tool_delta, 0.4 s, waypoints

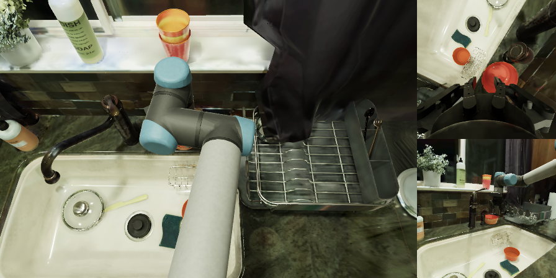R -76 716 371, 0 100 0, -50 0 86, 45. Camera 823, 0 89 45, 100 1 0

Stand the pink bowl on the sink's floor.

R484549503500500511501
